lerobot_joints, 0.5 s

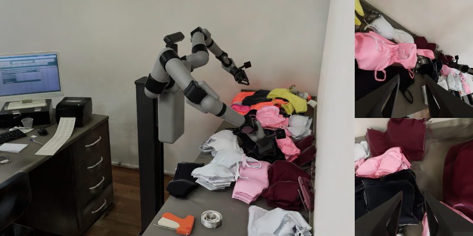R joints -64 30 -85 -77 108 12 1, 567 -24 98, 47 56 -69, 33 -83 -45, 38. L joints -30 118 -65 -80 114 12 -74, 299 588 266, 81 -40 -44, -1 -75 66, 45. Torso joints 699. Base. Camera 745 -1674 849, -36 87 -34, 93 38 0
{"right_j1.pos": -63.6, "right_j2.pos": 30.4, "right_j3.pos": -85.3, "right_j4.pos": -76.9, "right_j5.pos": 107.7, "right_j6.pos": 11.5, "right_j7.pos": 1.4, "right_grip.pos": 43, "left_j1.pos": -29.6, "left_j2.pos": 117.9, "left_j3.pos": -65.3, "left_j4.pos": -80.2, "left_j5.pos": 114.4, "left_j6.pos": 12.0, "left_j7.pos": -74.5, "left_grip.pos": 50, "t1.pos": 699.0, "forward.pos": 0.0, "left.pos": 0.0, "turn_left.pos": 0.0}

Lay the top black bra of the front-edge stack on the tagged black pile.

{"right_j1.pos": -71.8, "right_j2.pos": 43.6, "right_j3.pos": -90.3, "right_j4.pos": -95.1, "right_j5.pos": 112.0, "right_j6.pos": 11.1, "right_j7.pos": 5.0, "right_grip.pos": 45, "left_j1.pos": -29.6, "left_j2.pos": 117.9, "left_j3.pos": -65.3, "left_j4.pos": -80.2, "left_j5.pos": 114.4, "left_j6.pos": 12.0, "left_j7.pos": -74.5, "left_grip.pos": 50, "t1.pos": 699.0, "forward.pos": 0.0, "left.pos": 0.0, "turn_left.pos": 0.0}
